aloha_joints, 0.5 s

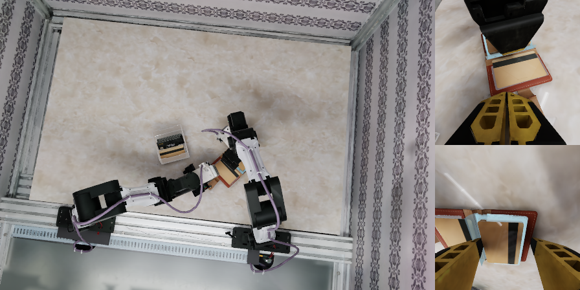R joints 18 105 64 -50 -1 -33, 287 -202 19, -3 -1 -100, 79 -62 -2, 71. L joints -64 113 47 24 -8 -7, 209 -104 12, 44 -62 -65, -82 -57 -1, 0. Camera 55 -150 1451, 18 2 -98, 11 -99 0
[-1.110, 1.964, 0.825, 0.427, -0.145, -0.127, 0.00, 0.320, 1.840, 1.120, -0.878, -0.010, -0.572, 0.77]

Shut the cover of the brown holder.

[-1.109, 1.952, 0.820, 0.412, -0.142, -0.129, 0.00, 0.384, 1.760, 1.043, -0.800, 0.103, -0.502, 0.75]
